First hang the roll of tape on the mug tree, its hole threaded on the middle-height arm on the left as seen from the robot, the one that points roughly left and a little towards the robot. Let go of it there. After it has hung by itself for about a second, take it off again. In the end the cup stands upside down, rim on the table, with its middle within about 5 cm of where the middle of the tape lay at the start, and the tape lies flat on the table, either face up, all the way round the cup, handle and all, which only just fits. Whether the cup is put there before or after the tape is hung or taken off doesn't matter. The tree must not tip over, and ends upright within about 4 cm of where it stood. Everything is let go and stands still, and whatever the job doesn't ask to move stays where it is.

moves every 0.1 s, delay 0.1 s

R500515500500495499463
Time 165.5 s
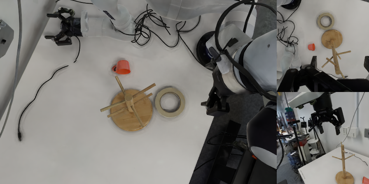C580 R539690291481598503486500401087e640628208

R500530500501491498463
R499543500501487498466
R499538501501488498477
R499540501501487498487
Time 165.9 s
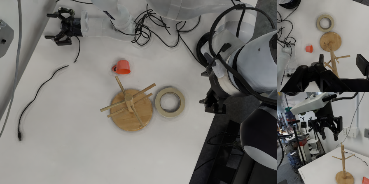C580 R539697291483599501493500400058e639628208

R499540501502486499500
R499544501502484499500
R499535500502487499500
R499537500501486499500
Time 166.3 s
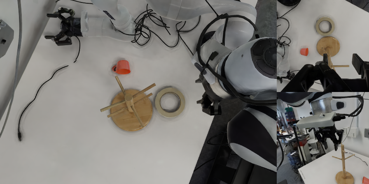C580 R539710290485599500505501400050e637628210

R498539500502485499500
R498544501502484499500
R499536501501487499500
R499537501501487499500
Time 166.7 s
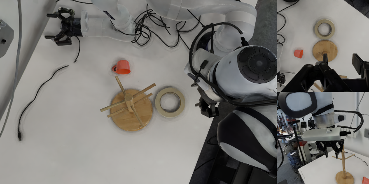C580 R539724290488599499520502402050e633628212

R498539501501486499500
R497544500501484499500
R497536500501487500500
R496538500501487500500
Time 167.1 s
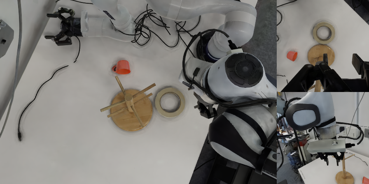C580 R540734290491600499531502405050e629628214

R496539500501486500500
R496544499500484499500
R497536500500487500500
R497538501500487499500
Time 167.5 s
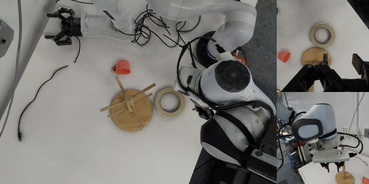C580 R540747290493600499545502411050e622629217

R496540501501486499500
R496544501501485499500
R496536501501488500500
R497538501501488499500
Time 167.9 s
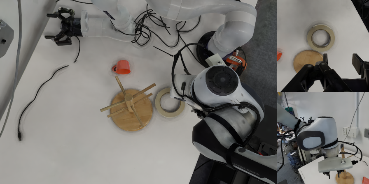C580 R540758290495600499555501416050e615631219

R497540501501486499500
R496544500501485499500
R496537500500488500500
R495539500500488500500
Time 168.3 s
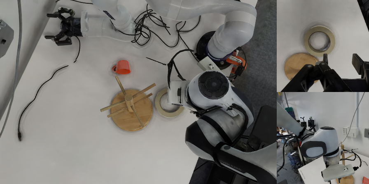C580 R540771289498600499566500425050e606634222

R496541501501487500500
R496543502501487499500
R497537503501490499500
R497534504500492500500
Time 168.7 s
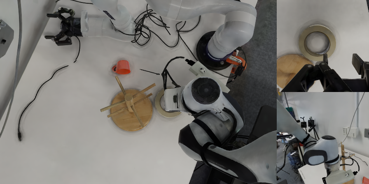C580 R540781288500600499573500432050e599637224

R496528505500494501500
R495524506500496501500
R494520507500497501500
R494517506500497502500
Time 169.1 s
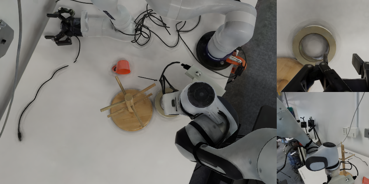C580 R540790288502600500577499436050e593641227

R494514506500497502500
R494512505500498502500
R495510505
R494510505500498502500
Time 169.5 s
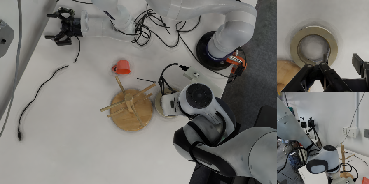C580 R540795288502600500578499437050e590644229

R494510505
R495508505
R495505505
R495502505
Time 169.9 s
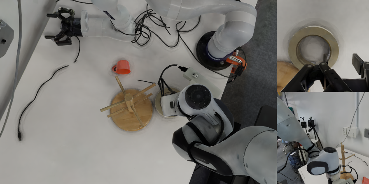C580 R540798288502600500578499438050e588645230

R494500505
R494499504
R496499504
R498500503
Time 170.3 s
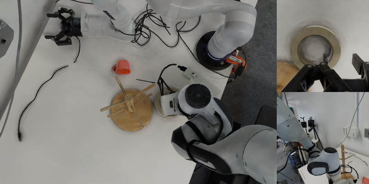C580 R539798289501600500579499438050e588646230

hold
hold
hold
hold
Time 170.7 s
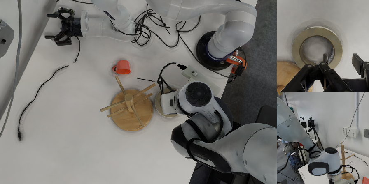C580 R539798290500600500579500438050e588646231

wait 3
R500509499
R500516499
R501522499
R501519500
R501517501
R499514501
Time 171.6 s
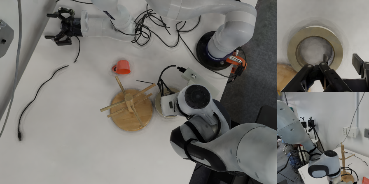C580 R539803289500600500579500438050e585649233

R499511501
R499510501
R499510501
R499510501
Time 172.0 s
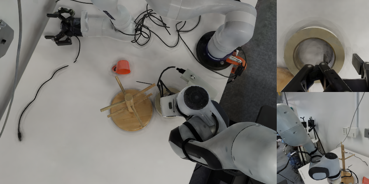C580 R539806289500600500579500438050e583651234

R500510501
R500508501
R500505501
R499502501
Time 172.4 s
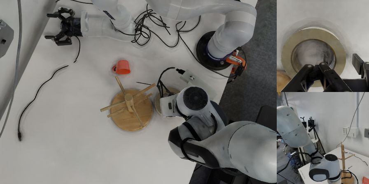C580 R539809289500600500579500438050e582652235

hold
hold
hold
hold
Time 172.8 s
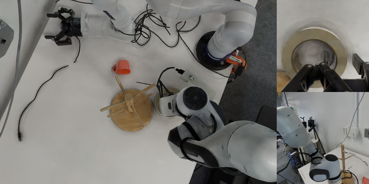C580 R539809289500600500579500438050e582653236

hold
hold
hold
R501500500500500500460
R501500500500500500460
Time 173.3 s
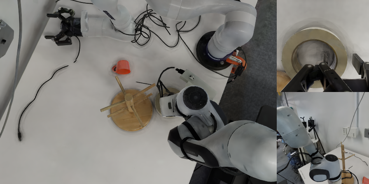C580 R539809289500600500579500438049e582653236

R501500500500500500460
R500500500500500500463
R500500499500500500474
R500500499500500500479
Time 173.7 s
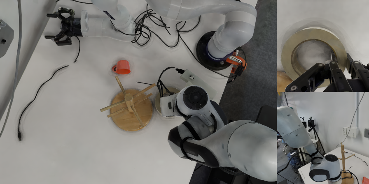C580 R539809289500600500579500438021e582653235

R500500499500500500480
R500500499500500500480
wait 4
R501477499502498499490
R501454498504497499490
R502436495511493499490
R505425488516490498490
R508426480519488498490
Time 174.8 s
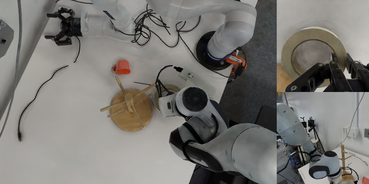C580 R538801292501600507582503443021e584649231

R509433475520488498490
R510441474520488499490
R511446475520488500490
R509451478518489501490
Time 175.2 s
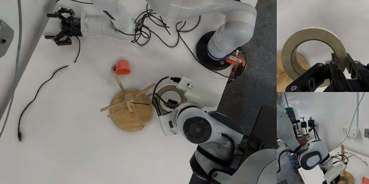C580 R538783289502595530590511458021e593639216

R507464481512492502490
R506466481511493502490
R507475487507496501490
R505468487511494501490
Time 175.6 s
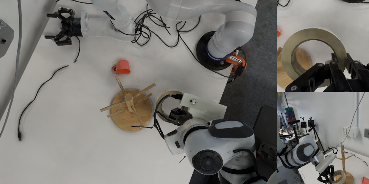C580 R539772286498589546595516472020e604633211

R503462486514491501490
R499455485517489502490
R495449483517488504490e593501554
R492446483518487505490
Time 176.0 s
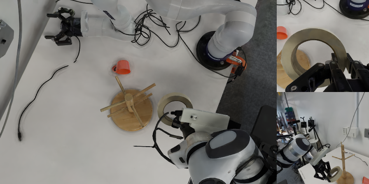C580 R540763283497580560598514486020e621630219

R493446486519487505490
R491449487521487504490
R489452487522486503490
R484461488522486503490
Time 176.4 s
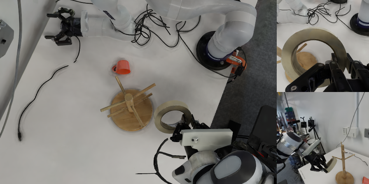C580 R536749278487567573599515504020e636630226

R481469489523486503490
R477480492523486503490
R473489493523486503490
R469498494523486502490
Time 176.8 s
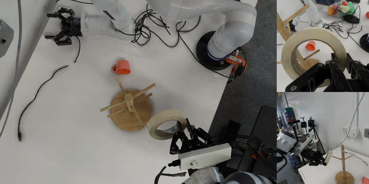C580 R531741274475551582597511523020e637630224

R468504495522487502490
R470505496520489502490
R471505498517491503490
R472502500514493504490
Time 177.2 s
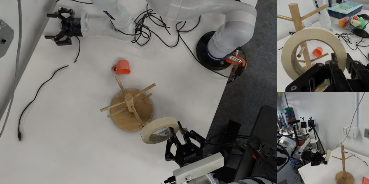C580 R525743272465537586593504536020e625629217

R474500501512494505490
R476498501511494505490
R478497501510494505490
R480496500509495505490
